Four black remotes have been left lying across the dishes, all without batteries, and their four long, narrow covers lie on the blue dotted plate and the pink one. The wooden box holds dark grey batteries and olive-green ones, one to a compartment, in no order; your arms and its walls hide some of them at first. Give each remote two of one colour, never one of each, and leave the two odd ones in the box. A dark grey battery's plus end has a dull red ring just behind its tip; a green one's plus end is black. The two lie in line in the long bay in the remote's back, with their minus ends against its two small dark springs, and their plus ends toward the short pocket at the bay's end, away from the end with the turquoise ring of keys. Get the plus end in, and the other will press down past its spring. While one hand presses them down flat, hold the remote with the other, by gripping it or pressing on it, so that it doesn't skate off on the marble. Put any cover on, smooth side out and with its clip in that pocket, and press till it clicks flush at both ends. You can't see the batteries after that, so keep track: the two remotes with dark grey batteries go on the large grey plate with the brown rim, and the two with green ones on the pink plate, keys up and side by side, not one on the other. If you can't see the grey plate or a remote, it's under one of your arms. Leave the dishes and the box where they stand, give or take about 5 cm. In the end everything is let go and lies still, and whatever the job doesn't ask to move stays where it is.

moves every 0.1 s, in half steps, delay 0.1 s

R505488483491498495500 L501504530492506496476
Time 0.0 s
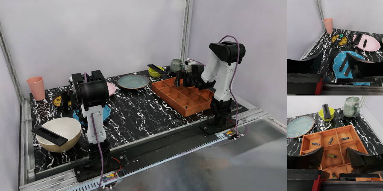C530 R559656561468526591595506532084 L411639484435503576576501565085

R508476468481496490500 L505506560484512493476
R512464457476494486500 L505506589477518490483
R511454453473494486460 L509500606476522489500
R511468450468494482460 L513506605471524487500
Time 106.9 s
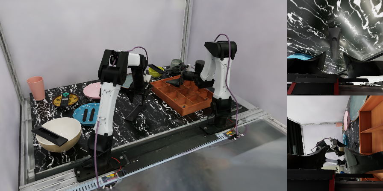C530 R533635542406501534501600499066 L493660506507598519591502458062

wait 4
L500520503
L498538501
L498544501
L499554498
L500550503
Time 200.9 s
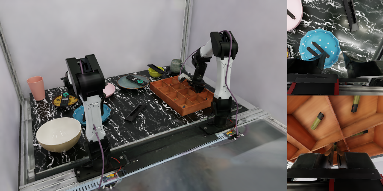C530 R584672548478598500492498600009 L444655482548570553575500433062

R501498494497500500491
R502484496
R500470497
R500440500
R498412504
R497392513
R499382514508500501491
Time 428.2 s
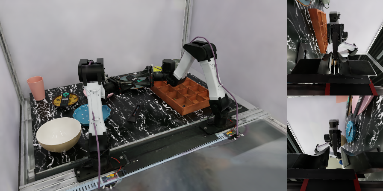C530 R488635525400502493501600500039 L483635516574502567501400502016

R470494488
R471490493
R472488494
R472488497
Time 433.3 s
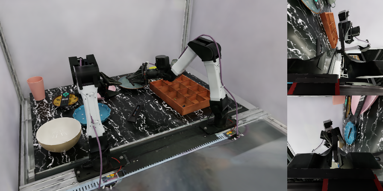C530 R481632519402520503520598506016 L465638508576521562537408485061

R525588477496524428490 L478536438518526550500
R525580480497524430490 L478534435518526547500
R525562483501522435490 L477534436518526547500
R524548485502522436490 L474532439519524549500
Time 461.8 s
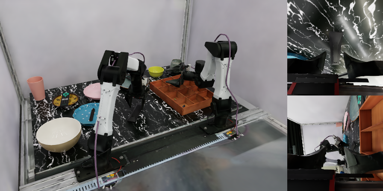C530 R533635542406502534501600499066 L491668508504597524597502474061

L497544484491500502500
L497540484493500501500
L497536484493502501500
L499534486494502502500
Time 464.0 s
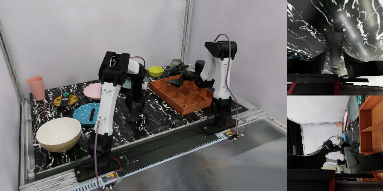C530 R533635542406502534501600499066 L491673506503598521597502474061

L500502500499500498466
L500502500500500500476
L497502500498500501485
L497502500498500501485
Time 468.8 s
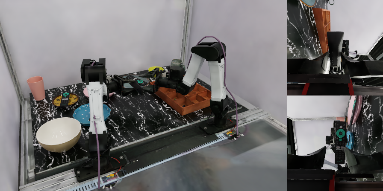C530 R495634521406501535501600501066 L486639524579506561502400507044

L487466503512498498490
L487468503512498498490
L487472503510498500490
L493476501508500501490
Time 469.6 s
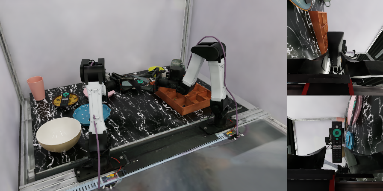C530 R495634521406501535501600501066 L484637524579503562501400504044

L501486502
L501488502
L501492502
L501496502
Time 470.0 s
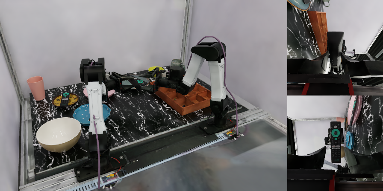C530 R495634521406501535501600501066 L484635524579503562501400503044

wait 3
R493500495
R488500492
R483500488
R480502488
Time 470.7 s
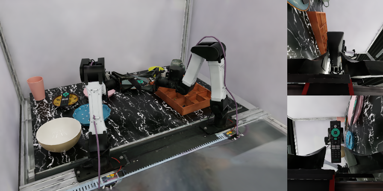C530 R494633519406500534500600501066 L484635524579502562501400502044

R485506494
R487508497
R489512499
R487514497
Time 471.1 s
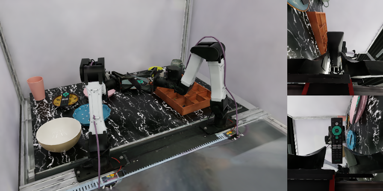C530 R492632518406499534500600502066 L484635525579502562501400502044

R485514497
R483516495
R486516499
R492516499
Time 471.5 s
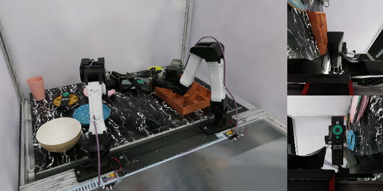C530 R489632517406499534499600502066 L484635525579503562501400503044

R497516503
R498516504
R498516504
R498516501
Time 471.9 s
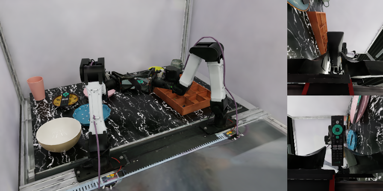C530 R489632517406499535500600502066 L484635525579503562501400503044

R498514501
R500506500
hold
hold
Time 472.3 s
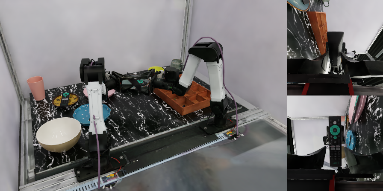C530 R489634517406501535501600501066 L484635525579503562501400503044

hold
R500500500500498500462
R500500500500498500462
R500500500500498500473
R500500500500498500486
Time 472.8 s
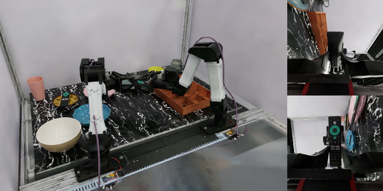C530 R489634517406501535501600501044 L484635525579503562501400503044

R500500500500498500486
R500500500500498500486
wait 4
L500500500501500502522
L500500500501500502522
L500500500501500502520
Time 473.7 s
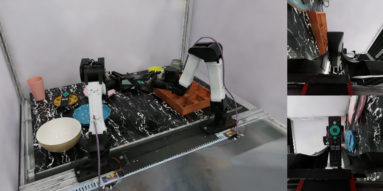C530 R489635517406502534502600500044 L484635525578503562501400503063

R501492502
R501488502
R500486503
R500486503
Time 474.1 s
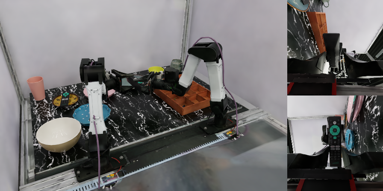C530 R489636516406503534503600499044 L484635525578503562501400502065

R501488504 L480502488
R503488503 L460502479
R501488502 L442502470
R500488500 L432506460
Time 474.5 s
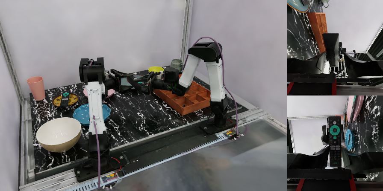C530 R489635516406503534503600500044 L480633524578502563502400501065

R501490502 L425516468496500514500
R501490502 L421522476494500528500
R501492502 L443520484496500527500
R497498525508500491490 L440522492494500533500
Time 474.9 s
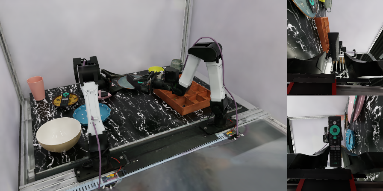C530 R489635516406502534502600500044 L467633522575509566511401501065

R493504552515498480490 L435534496492498538500
R493508552515498480490 L450540492487500529500
R495518551519494469490 L436540490488498533500
R495536538520490458490 L432544489486496537500
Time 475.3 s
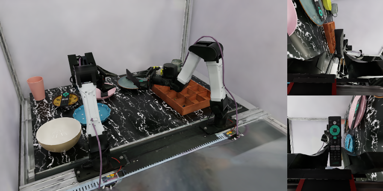C530 R488632526407502537506600508044 L459634523571521567528404500065

R495536522515488462490 L444536491488496530500
R497534531517488458490 L434536492489494534500
R502540537521488452490 L429546488486492537500
R501538527516490459490 L444540491487494529500
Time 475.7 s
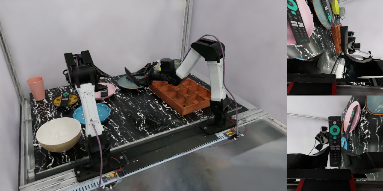C530 R485634532407513535521596518044 L449635524564534569545411502065

R502536532519490456490 L431540494488494533500
R504546533518488452490 L425552494485492535500
R505542525513490459490 L441550494486494527500
R505540535517490458490 L429558496486492530500
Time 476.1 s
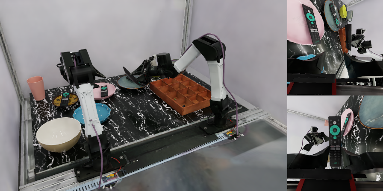C530 R484633540409522535534589531044 L438634525553544572562421503065

R507560538517490451490 L424568495482492532500
R507564528510490456490 L438564496482494525500
R506566536512492451490 L428560500483492529500
R512576540513492446490 L421560497484490534500
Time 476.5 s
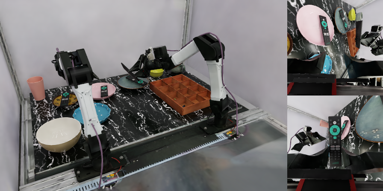C530 R483632546411530535544579542044 L429636526543553573573432506065

R511574530508494452490 L436558498485492525500
R512570540512494451490 L425560499486490530500
R517574543514496447490 L418562500485490533500
R515568534509496454490 L433558500487492526500
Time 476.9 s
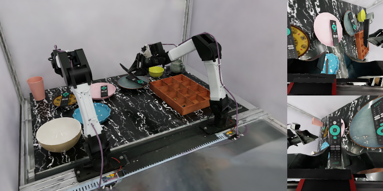C530 R481635553416541537555566551044 L419638526529561574584447511065

R516566541512496451490 L423558501487492529500
R520570543514494447490 L415558500486490534500
R518564535510496456490 L430554503487492526500
R520566540512496451490 L422556502488490530500
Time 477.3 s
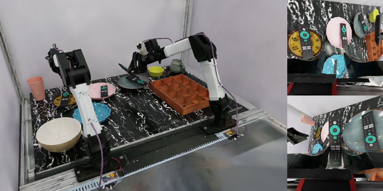C530 R479637561423548541563551559044 L408640528515566574592462514065

R523570541513496446490 L413556501489488534500
R519562533509496454490 L429554501489490527500
R519564539512496451490 L415552507491490533500
R525570537513494446490 L406550512493490539500
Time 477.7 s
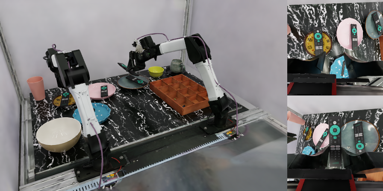C530 R479639569431556546570532564044 L399643527501570572596479519065

R520564530509496454490 L420546513495492532500
R522570531511496453490 L426566511497490531500
R526578523509496451490 L436580510497490528500
R520572522509496454490 L446584510497492525500
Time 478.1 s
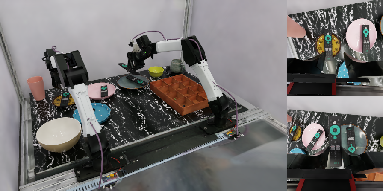C530 R479642577440561552573515567044 L390645529487568572598496522065

R519580510504496461490 L464584503494492515500
R519584495499496467490 L476572502493494508500
R516582485496496473490 L486558501494496502500
R510578484497496477490 L491552502
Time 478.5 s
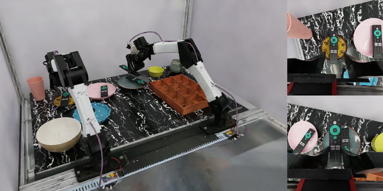C530 R481647580445563554573506568044 L387648529482567571597502523065

R509576482496496480490 L496556501495498497500
R509576482495496481490 L497556500495498497500
R510578484493496482490 L499552498493498495500
R510580484493498482490 L501538494496498495500
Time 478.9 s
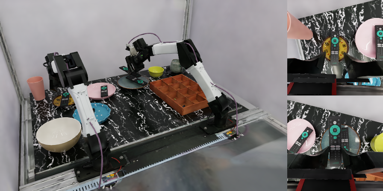C530 R480648580446564555573502568044 L386653529482569570597502524065

R510584484493498482490 L500514497
R510578481492498484490
R509572480493498485490 L497488503
R509566480491498486490 L498488501
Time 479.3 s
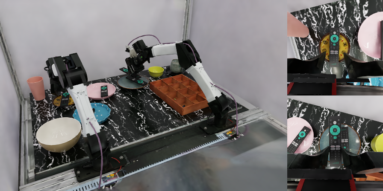C530 R481651581447564556573501568044 L386657529482570569597502524065

R509562480491498486490 L500488500
R509558480491496486490 L500490500
R509558480491496486490 L500490500
R508556481491498486490 L500490500
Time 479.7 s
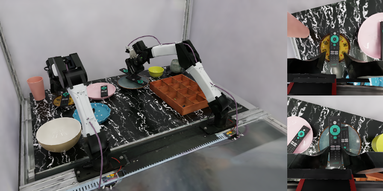C530 R481653580448565555573500569044 L386656529482570570597502524065

R507544484494498489490 L500490500
R507524489495500494490 L500490500
R506506495 L500490500
R504492502 L500492500
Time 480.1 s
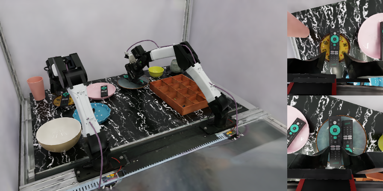C530 R481660578450569552572499570044 L386656529482570570597501524065

R504490502 L502492499
R503490503 L502492499
R503490503 L500492500
R501488504 L501492502
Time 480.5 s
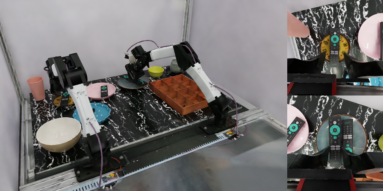C530 R482661578451570552572499569044 L386656529482570570597501524065

R501488504 L503492500
R499488506 L503492500
R499486506 L503492500
R498486504 L503496500
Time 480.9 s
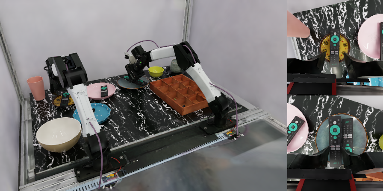C530 R482661577451570552572499570044 L386655529481569570597501524065

R497488503
R497488503 L502506499
R497488503 L502506499
R497488503 L502506499
R497488503 L502506499
R497488503 L502506499
R497488503 L502506499
R497490503 L502506499
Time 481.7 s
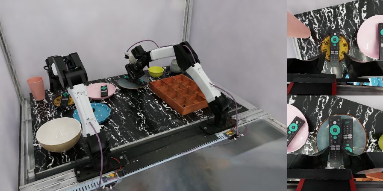C530 R482660578451570552572499569044 L386655529481569570597501524065

R498492501 L502506499
R498494501 L502506499
L502506499
L500506500
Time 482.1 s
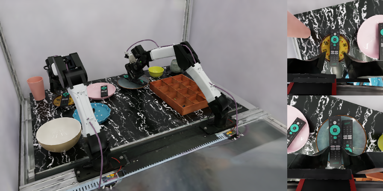C530 R481660578451570552572499569044 L386655529482569570597501524065

R499502498 L497518497
R497508497 L498532494
R495514497 L497544493
R495518497 L493552495
R496518498 L488536502
R496522498 L486534509
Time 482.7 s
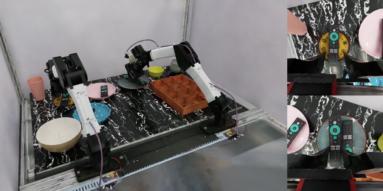C530 R481660578450569552572499569044 L387659527482570569597500524065

R496526498500498500490 L489536509
R496530498 L491544508
R497532497 L493546503
R498538494 L491542505
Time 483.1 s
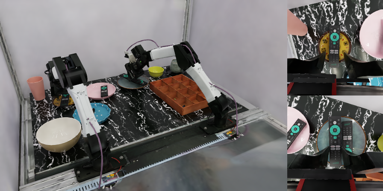C530 R481659578450568553572499569044 L386660527482569570597501524065

R499546493 L493538503
R501554492 L493534503
R502560490 L493534503
R502558490 L494534502
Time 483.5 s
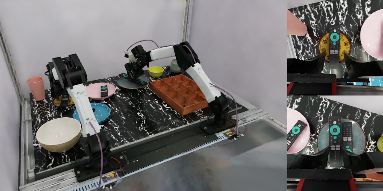C530 R480660579449567554572499569044 L386661528482568571597501524065

R502552490 L494534502
R501548492 L494532499
R502550490496498495490 L497520500
R504552489496498495490 L496504501
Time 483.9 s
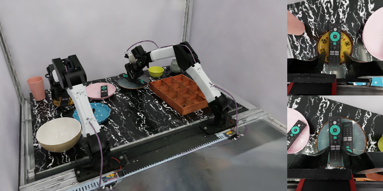C530 R480660579449567554572499569044 L386666527482570569597500525065

R504552489496498495490 L497492503
R504548489495498494490 L498492504
R499532493 L500494503
R497522497 L498494501
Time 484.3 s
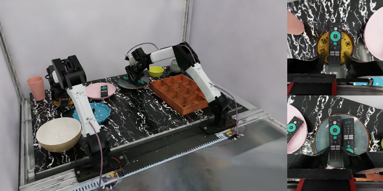C530 R481664578450568553572499569044 L386666528482569570597500525065

R497518497 L500494500
R497512497 L500494500
R497504497 L500494500
L500494500
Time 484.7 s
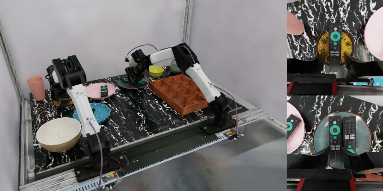C530 R481666578450569552572499569044 L385666528482569570597501524065

L500494500
L500496500
L501494502
L500496500
L500494500
R499498498500498500514 L500496500500502500463
R499498498500498500511 L500496500500502500463
R499498498500500500509 L500496500500502500474
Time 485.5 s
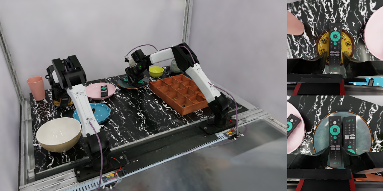C530 R481666578450569552571499570055 L386666528482569570597501524044

L500496500500500500485
R504498505 L498496501500500500485
R504498505 L500496500500500500485
R510480497 L498496501
R518464491 L498496501
R526450484 L498482504
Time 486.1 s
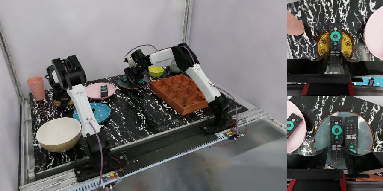C530 R480666577450569552571499571054 L386666527482569570597501524044

R532434476 L497468505
R539420471 L496440508
R539412471 L495416509
R533424455491500508500 L497402505
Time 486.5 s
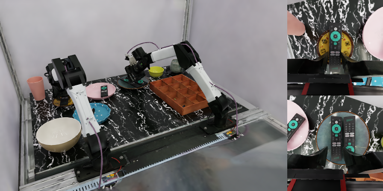C530 R483658575449568552571499571054 L385662528483571569597500524044

R529442440479498515500 L500396500
R527462432465494521513 L531404493507498492490
R521470431457494527513 L557414487510498481490
R517476448464496522510 L558436489510498481490
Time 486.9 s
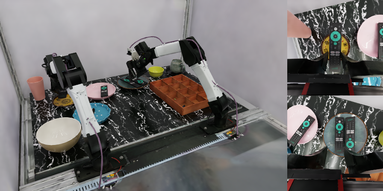C530 R484652568442568545568510572066 L386650528484570570597499524044

R521476450462496523500 L576458489513496471490
R521474450461496524500 L590482487513494461490
R521476450465496523500 L586500489509494464490
R520468448463496525500 L592490500515496462490
